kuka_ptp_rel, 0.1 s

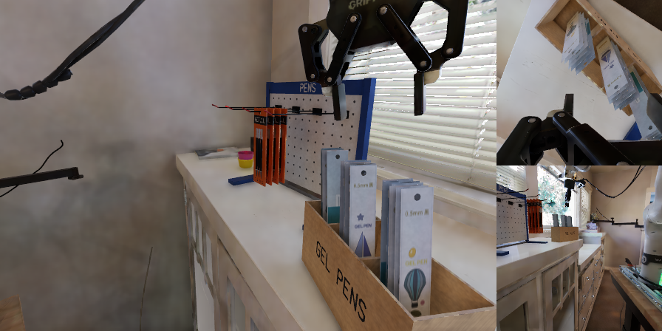R joints -13 -9 -23 -109 -5 112 -43, 451 -347 250, 13 -12 -98, -16 98 -14, 70. Camera 163 -463 272, 66 70 -27, 73 -68 0

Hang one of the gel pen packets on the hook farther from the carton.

PTP_REL {A1 -0.08, A2 0.87, A3 -0.35, A4 0.73, A5 -0.22, A6 -0.59, A7 -4.26}
